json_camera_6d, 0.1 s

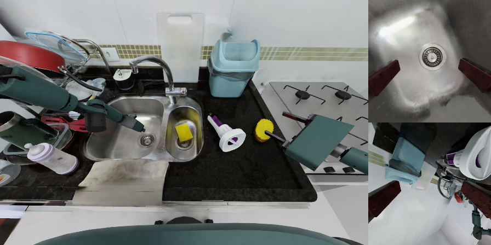R 327 6 437, -52 -46 72, -72 69 -8, 86. L -263 26 686, 13 30 95, 92 32 -22, 86. Base. Head 0 52. Camera 512, 0 -62 -78
{"right": {"position": [0.327, 0.006, 0.437], "rotation": [0.463, 0.558, 0.688, -0.719, 0.691, -0.076], "gripper": 0.086}, "left": {"position": [-0.263, 0.026, 0.686], "rotation": [0.371, -0.898, 0.237, 0.920, 0.320, -0.225], "gripper": 0.086}, "base": [0.000, 0.000, 0.000], "head": [0.001, 0.900]}

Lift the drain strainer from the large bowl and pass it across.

{"right": {"position": [0.328, 0.006, 0.437], "rotation": [0.464, 0.558, 0.688, -0.719, 0.691, -0.075], "gripper": 0.086}, "left": {"position": [-0.269, 0.051, 0.735], "rotation": [0.345, -0.891, 0.297, 0.935, 0.298, -0.193], "gripper": 0.085}, "base": [0.000, 0.000, 0.000], "head": [0.000, 0.899]}
